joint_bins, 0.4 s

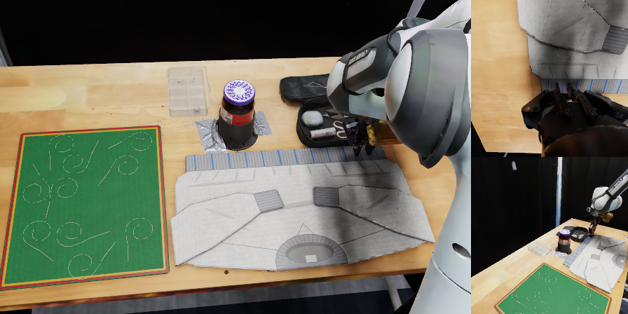R joints -15 35 0 -110 1 147 -21, 600 -172 23, 0 -1 -100, -6 100 -1, 21. Camera -8 214 856, 57 -10 -81, -6 -100 8

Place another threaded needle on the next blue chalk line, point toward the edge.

128 101 136 107 121 123 110 64
